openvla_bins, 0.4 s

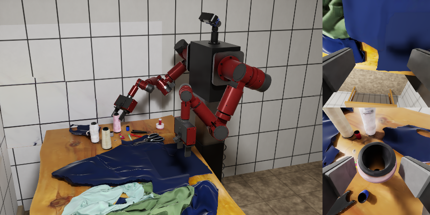R -290 61 2080, -50 84 -23, -71 -24 66, 67. L 109 204 1521, -1 94 34, -35 -32 88, 78. Camera 875, 0 -94 -34

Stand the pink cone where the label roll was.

126 131 126 127 127 130 126 128 128 128 128 128 128 254
